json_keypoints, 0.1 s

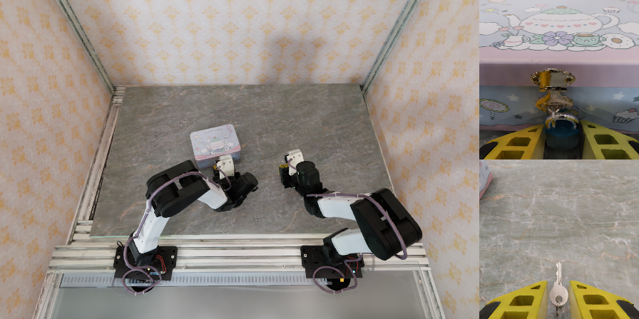R 310 -173 56, 81 29 -51, 34 -94 0, 13. L 335 65 22, 91 27 -31, 28 -96 -1, 23. Camera -169 3 955, 49 -1 -87, -1 -100 0
{"right": {"points": [213.1, -207.5, 117.6, 304.5, -157.3, 56.0, 315.5, -188.1, 55.9]}, "left": {"points": [225.7, 32.1, 58.8, 341.3, 44.0, 21.8, 329.2, 85.2, 22.3]}}

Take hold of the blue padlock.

{"right": {"points": [213.0, -207.5, 117.4, 305.7, -160.8, 55.9, 314.2, -184.5, 55.9]}, "left": {"points": [224.4, 35.1, 60.7, 337.9, 51.7, 22.0, 329.1, 82.2, 22.5]}}
